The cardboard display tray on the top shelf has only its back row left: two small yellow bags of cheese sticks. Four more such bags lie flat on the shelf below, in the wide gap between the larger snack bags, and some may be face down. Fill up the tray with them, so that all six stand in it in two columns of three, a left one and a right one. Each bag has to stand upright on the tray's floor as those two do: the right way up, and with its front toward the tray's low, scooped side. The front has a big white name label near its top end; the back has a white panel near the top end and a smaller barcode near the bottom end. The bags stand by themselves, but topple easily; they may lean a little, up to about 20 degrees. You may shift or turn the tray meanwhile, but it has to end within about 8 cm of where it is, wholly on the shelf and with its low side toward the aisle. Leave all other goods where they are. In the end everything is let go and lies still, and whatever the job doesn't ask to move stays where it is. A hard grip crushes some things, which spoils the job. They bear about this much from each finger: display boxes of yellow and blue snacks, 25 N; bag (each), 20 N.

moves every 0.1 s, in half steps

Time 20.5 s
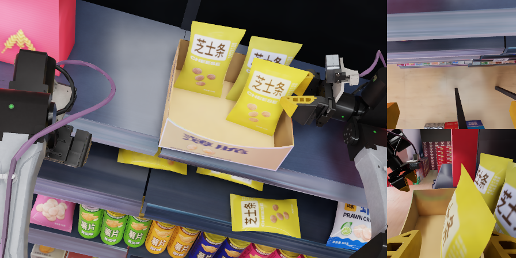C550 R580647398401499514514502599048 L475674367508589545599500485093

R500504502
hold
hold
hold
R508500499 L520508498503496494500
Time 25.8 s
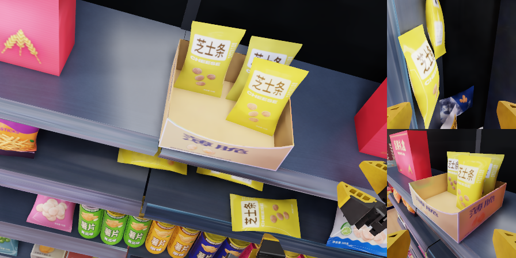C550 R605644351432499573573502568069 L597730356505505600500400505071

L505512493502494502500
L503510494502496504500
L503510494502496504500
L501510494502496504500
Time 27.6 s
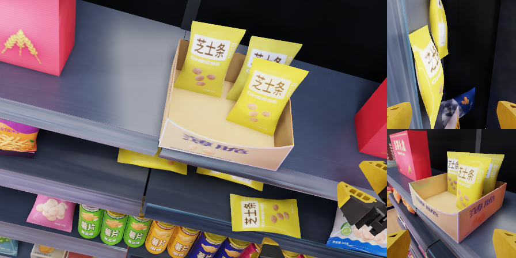C550 R605644351432499573573502568069 L597734356503504600500400504071

L498594542488508501500
L499574558490506501500
L504546564492506499500
L508518566496504496495
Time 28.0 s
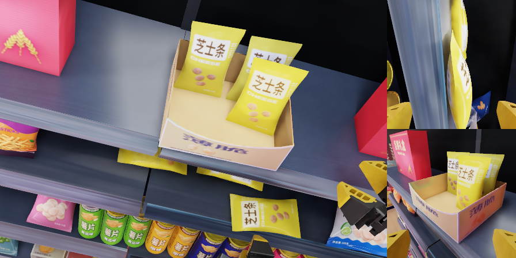C550 R605644351432499573573502568069 L596745363503508600503400508070

L510502565497506494495
L509496557498506496495
L508494547498506496495
L509496531498506498495
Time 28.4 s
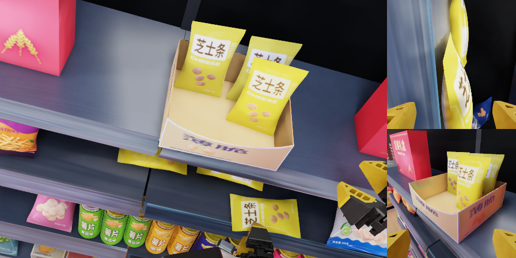C550 R605644351432499573573502568069 L596744371503509600502400509062

L508498517498506498495
L507504509498506498495
L505504510498504498495
L503504510498504498495
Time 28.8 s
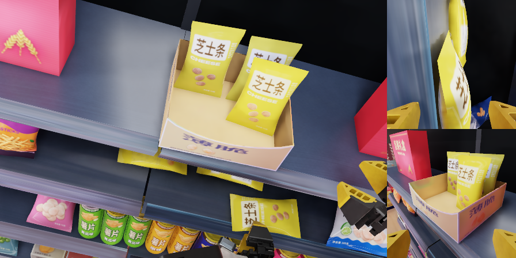C550 R605644351432499573573502568069 L597744372504509600502400509055

L503504508500504498495
L501504508
L499502508
L499502506
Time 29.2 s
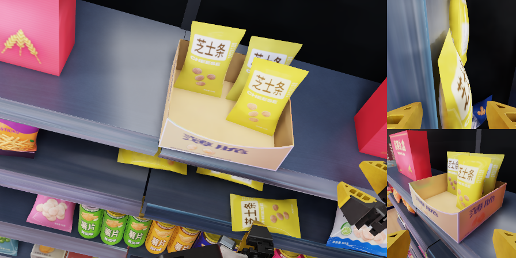C550 R605644351432499573573502568069 L597744373505509599501400509052

hold
L501492512500500500495
L502480526500500500495
L500480524500500500495
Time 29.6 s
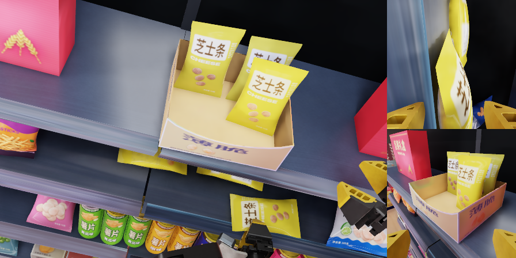C550 R605644351432499573573502568069 L597744374506509599501400509047

L502482518500500500495
L499486512500500500495
L499486510500498500495
L499486510500498500495
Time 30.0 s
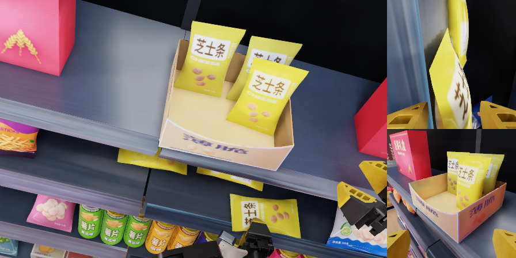C550 R605644351432499573573502568069 L598744375506509599501400509040

L499486508500498500495
L499486506500498500495
L499488506500498500495
L500488504500498500495
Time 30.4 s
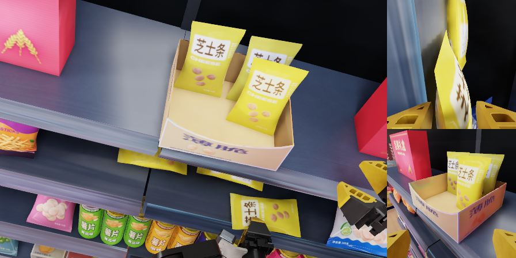C550 R605644351432499573573502568069 L597744376506509599501400509033

L500488502
L502490498
L502490498
L502490498
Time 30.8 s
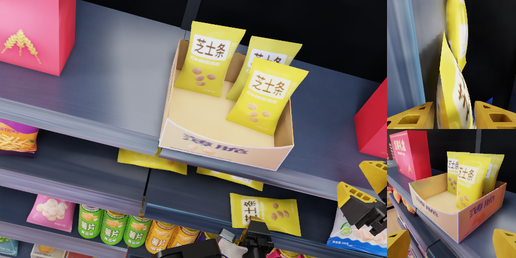C550 R605644351432499573573502568069 L597743377505510599502400510031

L502490498
L502492498500500498495
L500492498500500498495
L502490498502500496495
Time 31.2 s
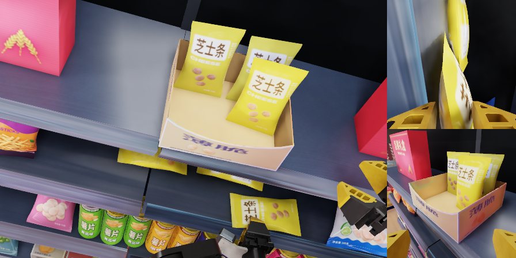C550 R605644351432499573573502568069 L597744377505510599504401510026

L502488498502500496495
L502488498501500494495
L502490498501500494495
L502492498502500496495
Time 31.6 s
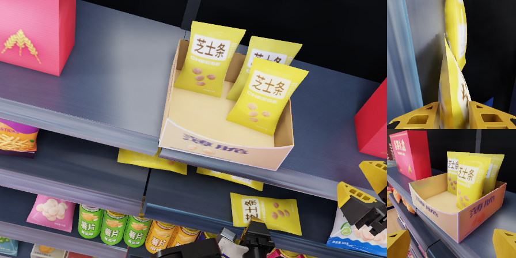C550 R605644351432499573573502568069 L597743377505510599503401510020

L500498498502500496495
L500498498502500498495
L500498498502500498495
L500500498500500498495
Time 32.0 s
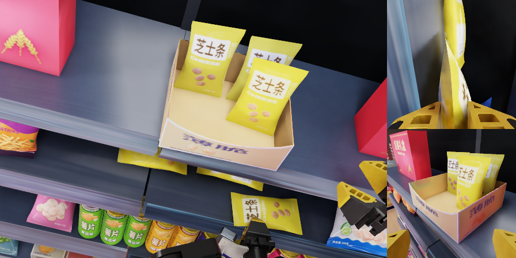C550 R605644351432499573573502568069 L598742377505510599502400509017

L498502498500500500495
L498502500500500500507
L497482494
L497462486502502502500
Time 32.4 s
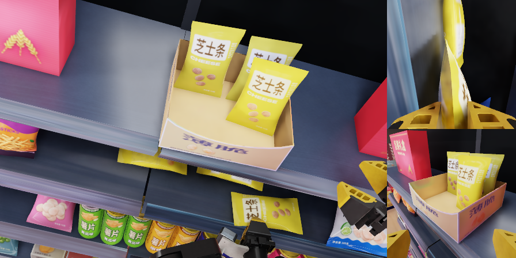C550 R605644351432499573573502568069 L597741377505509599501400509017

L494428476502502504500
L495404466505504508500
L478404440509508515500
L460418419514514525500
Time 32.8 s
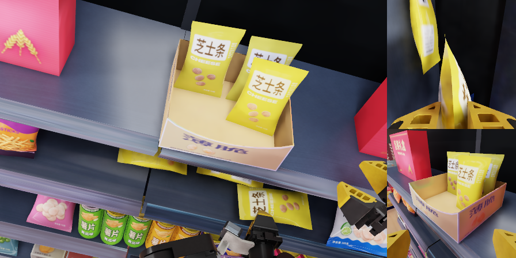C550 R605644351432499573573502568069 L595725371508506599501400506017

L446454415515514531500
L447474423517514529500
L447478431519514526500
L463480453516510517500
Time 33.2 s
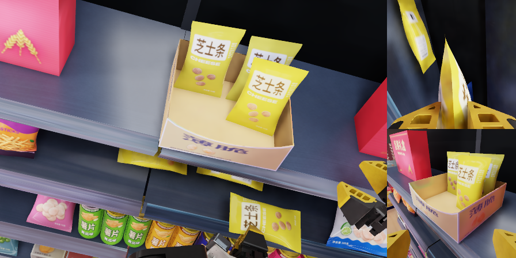C550 R605644351432499573573502568069 L586721359516500599516401498017

L463470451516512519500
L461464447516514521500
L459468444516516525500
L467470451515518531500
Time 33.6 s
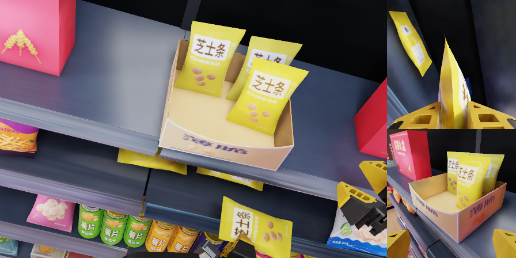C550 R605644351432499573573502568069 L578716352520495598525404490017

L472474460514518541500
L473478466515520549500
L479478468515524553500
L481480470515530557500
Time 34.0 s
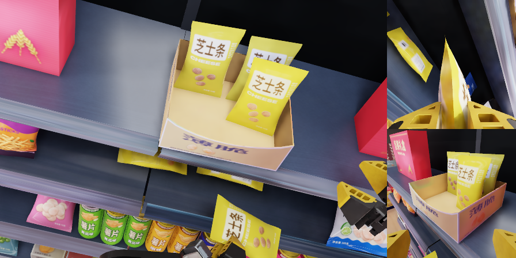C550 R605644351432499573573502568069 L570710347527494596541410483017

L481482474516534559500
L480482478518538559500
L480486482518540561500
L477486490523546554500
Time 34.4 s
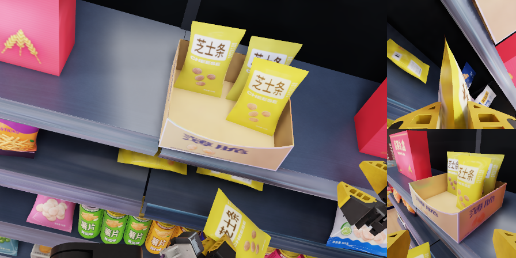C550 R605644351432499573573502568069 L563701345541493591554421470017

L474482500527548548500
L476480504531550535500
L484476501536550523500
L490476497538552523500
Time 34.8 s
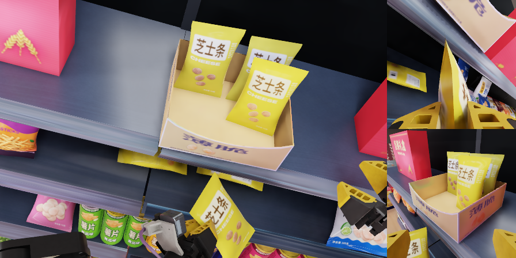C550 R605644351432499573573502568069 L554696349556488582557434452017

L491466491542552522500
L489448487540552524500
L490448483539550532500
L492468483534550545500
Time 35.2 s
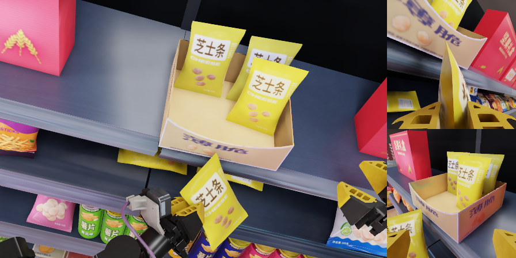C550 R605644351432499573573502568069 L546682352568474569551449431017

L497496486529548556500
L503512490524548560500
L505506491522550560500
L517504484514542543500
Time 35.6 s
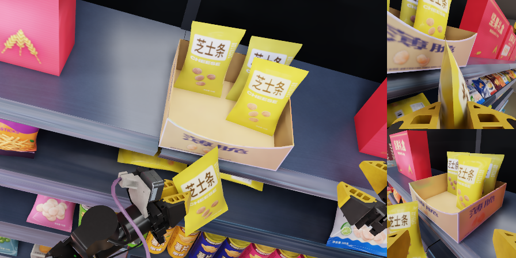C550 R605644351432499573573502568069 L539677355580482557551472419017

L524512478507534529500
L532526475498528520500
L525522486497520514500
L517508492499514508500
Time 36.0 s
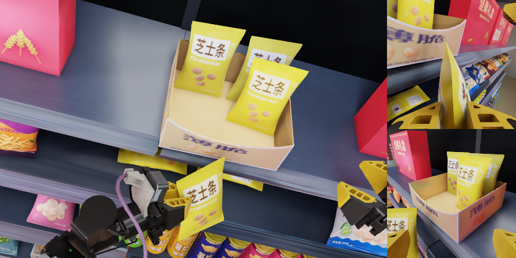C550 R605644351432499573573502568069 L541680352587489548545477414017

L516500495500510504500
L514498499500506504500
L508498501
L504500504
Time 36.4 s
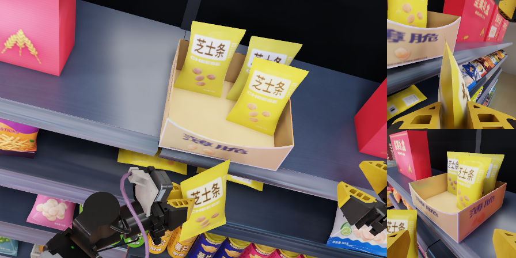C550 R605644351432499573573502568069 L543679352589490545542478412017

hold
hold
hold
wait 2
L490490503504504504500
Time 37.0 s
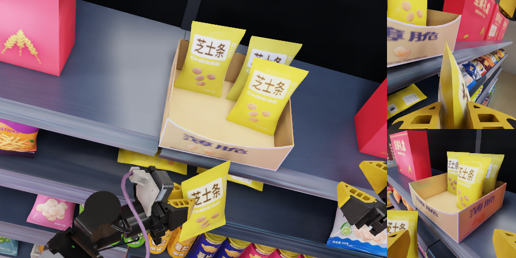C550 R605644351432499573573502568069 L543680352589491545542478412017

L482480506511510511500
L471462509518518520500
L463446508525526528500
L464418501525532526500
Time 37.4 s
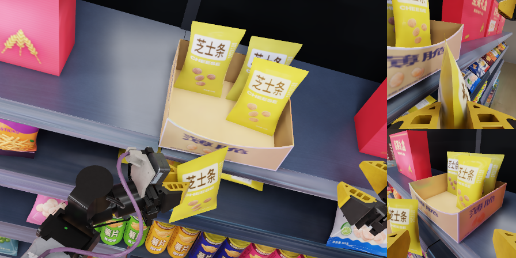C550 R605644351432499573573502568069 L538671357591494540540490409017

L471402495518536522500
L483396494507536515500
L492402499495534513500
L494410505487530509500
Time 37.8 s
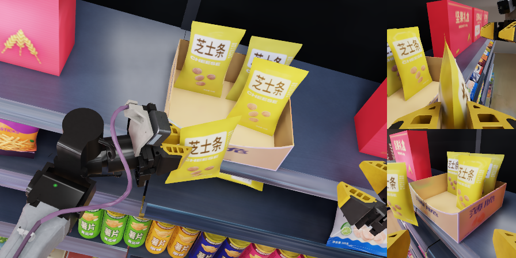C550 R605644351432499573573502568069 L534646359596494527527505404017

L491408509482526506500
L489406515482524504500
L490404523480522504500
L497426555478522504500
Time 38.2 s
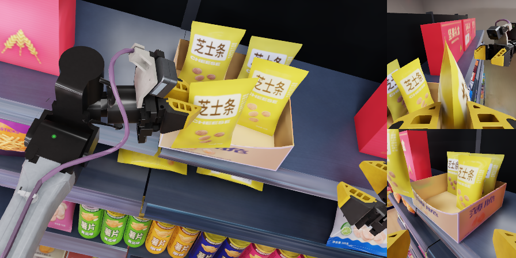C550 R605644351432499573573502568069 L533624363599494516516510402017

L502450582476522504500
L507494598472518505500
L508522602470514505500
L506528590474512504500
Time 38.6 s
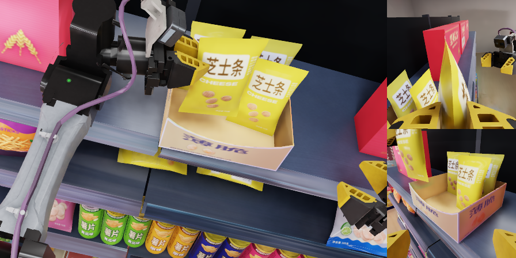C550 R605644351432499573573502568069 L535618379600496507508506401017

L506524584480512504500
L506522584482512504500
L506528582482512504500
L505554576480512504500
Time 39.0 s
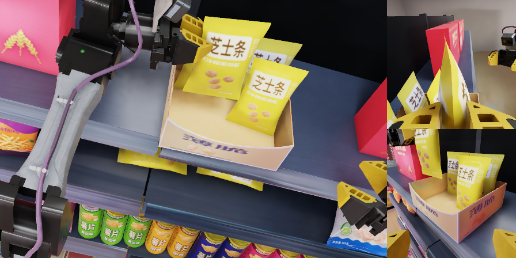C550 R605644351432499573573502568069 L537618391600497500501507400017

L505578570478512506500
L503578558482512506500
L503578552488512505500
L500576544492510505500
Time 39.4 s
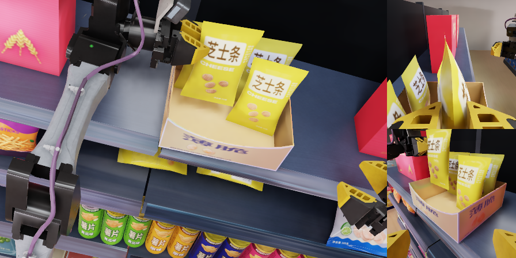C550 R605644351432499573573502568069 L538629400600499494494499400017

L498570538496508504500
L497552530496506502500
L494552523494504503500
L492552517492502503500
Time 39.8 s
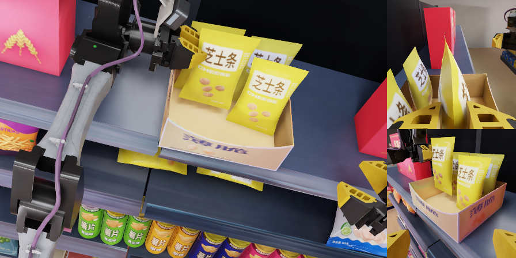C550 R605644351432499573573502568069 L539634402600500491491503400016

L491556515490500503500
L492562517486500503500
L492558517486500503500
L491548511488500501500
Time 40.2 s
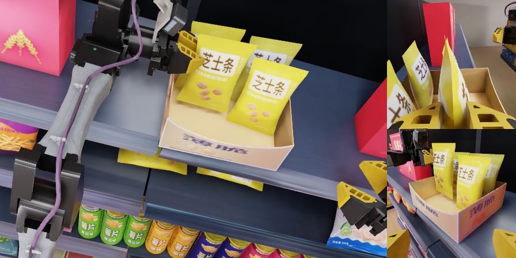C550 R605644351432499573573502568069 L539638403600500490490504401016

L493546511486500501500
L493548509486498501500
L490532505490498501500
L490522501492498501500
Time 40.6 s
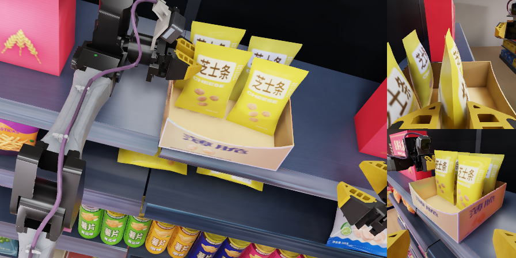C550 R605644351432499573573502568069 L539644405600500490490501400016

L490514497492498501500
L490512497492498501514
L490510497490498501513
L489506495490498501526
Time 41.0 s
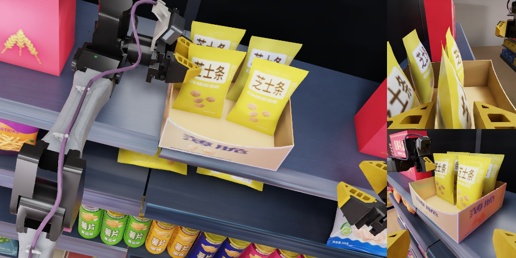C550 R605644351432499573573502568069 L539645405600500490490503401033

L489506495488498503519
L489508495488498503510
L491506495490500503500
L495502494492500501500
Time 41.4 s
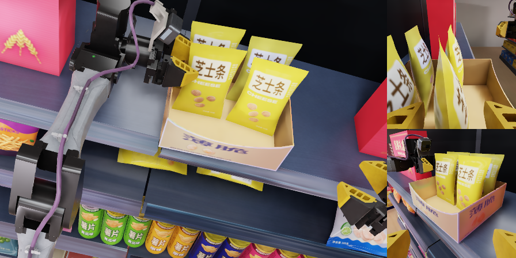C550 R605644351432499573573502568069 L538646405600500491491499400047

L497498494
L499498494
hold
hold
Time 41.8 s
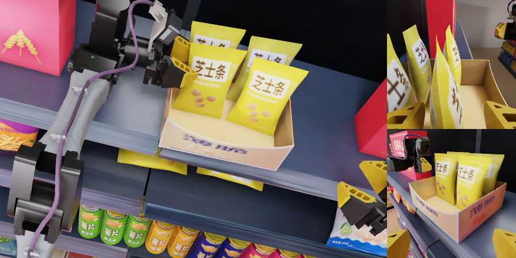C550 R605644351432499573573502568069 L538645404600500491491497400047

hold
hold
hold
hold
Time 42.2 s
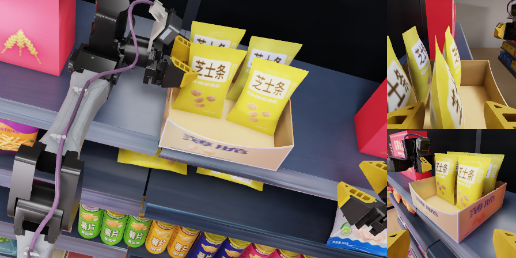C550 R605644351432499573573502568069 L538645404600500491491498400047

hold
hold
R486520501498504500500 L492502503500498500500
R470542505498508498500 L484500503500496500500
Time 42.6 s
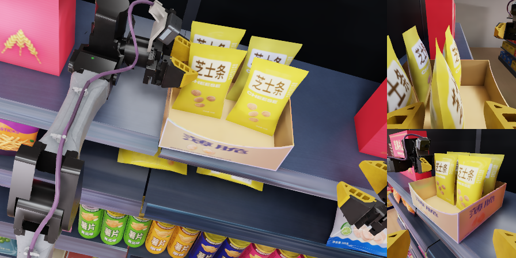C550 R604644351432499573573502568069 L537646405600500491491498400047

R456566506496514498500 L470496505500490500500
R455582508496520498500 L460488504502486500500
R461582516496526496500 L456482502504484500500
R484556518500526496500 L470482501504486500500
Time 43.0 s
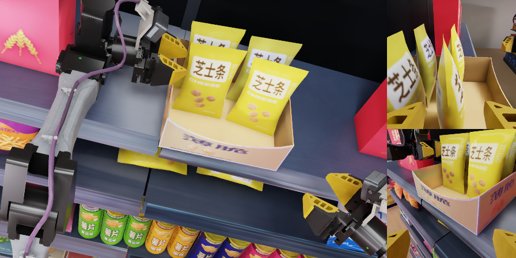C550 R593656350433504575575506566069 L531645405600500497497497400047

R488550521504528496500 L468486497504482500500
R482554520506530495500 L461492494502476500500
R467566517506528495500 L449492493502468500500
R481544516508524495500 L460486500506472501500
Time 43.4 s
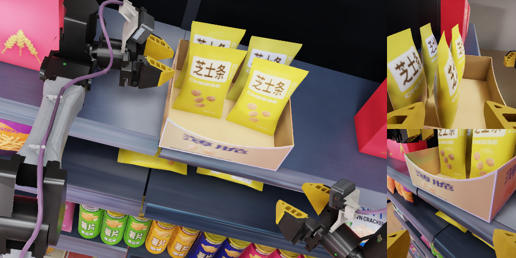C550 R586668351438509578579507561069 L524644402600500506506495400047

R490538521510530497500 L468486481508472501507
R486538519512530497500 L472496460506472501507
R469554515510530499500 L469508445500470500500
R485534513510526499500 L475496464506476501500
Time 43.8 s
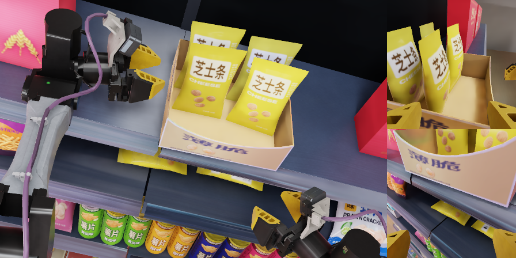C550 R579678352445513582583504555069 L519644393599501517517495402054

R492528519510530503500 L473490464508474501505
R488530523511532505500 L470496463506472501505
R470554521508530503500 L463508451502468502500
R484540518507524505500 L471500469504474502500
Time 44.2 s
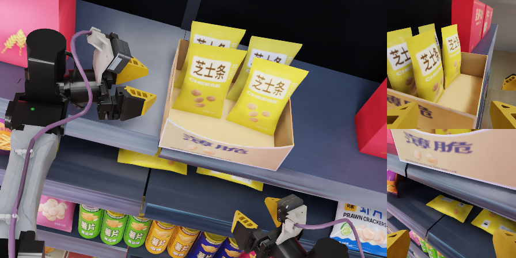C550 R573686353451515586587501549069 L515643383596500528528497404058

R488536521509528507500 L473498466504474502506
R484528520511530509500 L469506465498472500506
R465534517511528509500 L462516455494468501500
R481526514509524509500 L471508469496476500500
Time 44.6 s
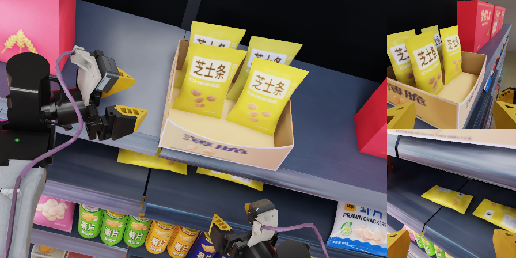C550 R567695355458518589590499543069 L511642375593500537537499407064

R488524517511528511500 L471504467496476500505
R482522518513530513500 L467512465494474501505
R461538516509528513500 L460520456490468499500
R479524512509524513500 L471514469492476501500
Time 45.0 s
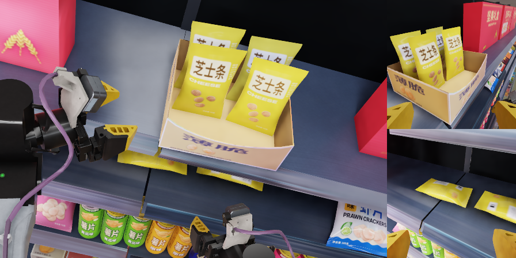C550 R560707357467521592594496534069 L506641364588499548548502412068

R482510518511526515500 L483512492492484501500
R472504523514526519500 L490518517488490499500
R452518525509526515500 L488522527488490499500
R466504519510522517500 L490520527490492499500
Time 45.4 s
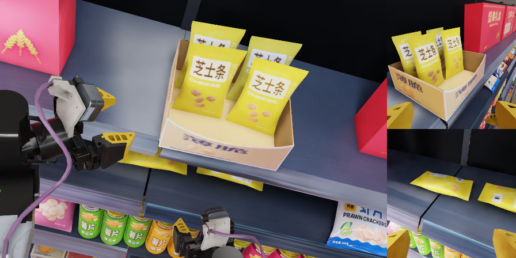C550 R553715360475522594596494527069 L505640361586499550550501414068

R468498521512524519500 L490518525492492499500
R464504523512526517500 L492516521492494501500
R448524527507526513500 L495510513496496500500
R465516517505520512500 L499504506
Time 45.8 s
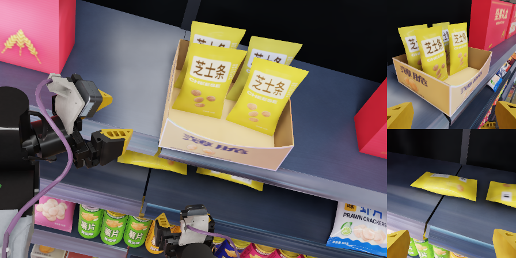C550 R544720363483521596598495519069 L504643364585501553553497415068

R472516521505522514500
R471522529505524512500 L500496498
R453540537503524508500 L502496498
R470534521503518506500 L502496498
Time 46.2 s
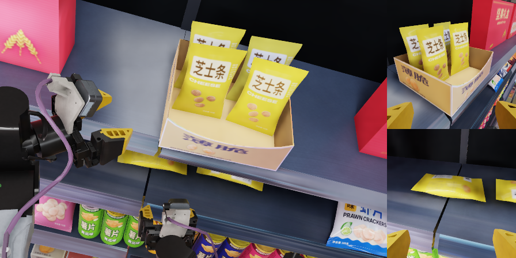C550 R537724369490519598599498511069 L504643365584501554554498416068

R481532530500518504500 L502496498
R486534543498518502500 L502496498
R478544562498520502500 L502496498
R491546573496518498500 L502496498
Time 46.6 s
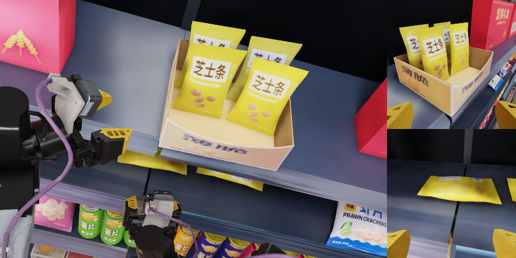C550 R529727376494518598600501506069 L504643365584501554554498416068

R514542583496518496500 L502496498
R526534584496516496500 L502496498
R520528562496512496500 L500496498
R511530549496506496500 L500496498
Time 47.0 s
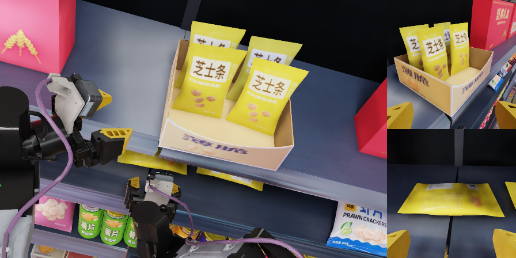C550 R531729389502519598600501498069 L504643365584501554554498416068

R506532540496502496500
R508532539496500496500
R514532539495502494500
R513528533495502494500
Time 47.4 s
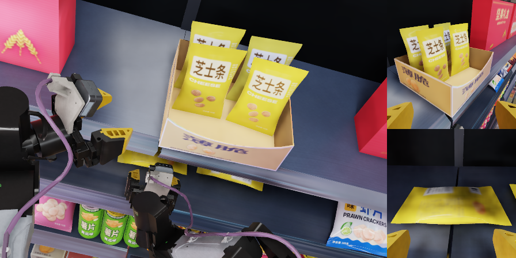C550 R531730395502519598600502497069 L504643365584501554554498416068

R509526527495502494500
R506526522495500494500
R508528521495502494500
R510530521495502494500
